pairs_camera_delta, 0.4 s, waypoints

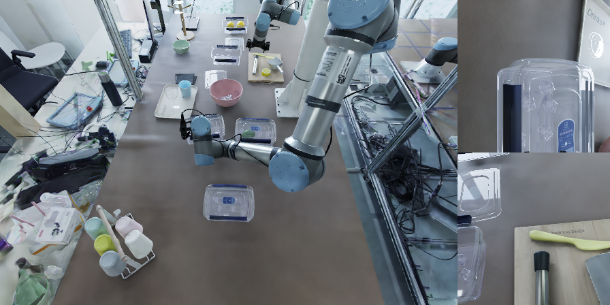R 187 -678 1569, 0 9 100, 99 16 -2, 88. L -127 -114 1206, -6 -3 100, -9 -100 -4, 32. Camera 1015, 0 -59 -81

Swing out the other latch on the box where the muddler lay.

R: position x=+0 y=+0 z=+1 rotation rx=-0.3 ry=-0.3 rz=-0.3 | L: position x=+1 y=+14 z=-4 rotation rx=-0.2 ry=-0.3 rz=+0.0 grip=-1
